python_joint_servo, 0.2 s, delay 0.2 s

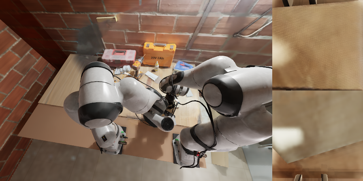R joints 6 5 13 -155 28 133 17, 248 -118 35, -46 21 -86, -38 -93 -2, 26. L joints -49 5 -22 -157 50 158 -93, 135 -77 26, 27 2 -96, -42 -90 -14, 40. Camera -99 20 929, 49 13 -86, 14 -99 -7
right.servo_j([0.113, 0.080, 0.232, -2.708, 0.490, 2.313, 0.300])
right.gripper.move(0.026)
left.servo_j([-0.848, 0.086, -0.385, -2.748, 0.880, 2.755, -1.620])
left.gripper.move(0.040)

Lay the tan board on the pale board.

right.servo_j([0.095, -0.107, 0.207, -2.739, 0.490, 2.142, 0.388])
right.gripper.move(0.025)
left.servo_j([-0.870, -0.142, -0.365, -2.796, 0.572, 2.713, -1.219])
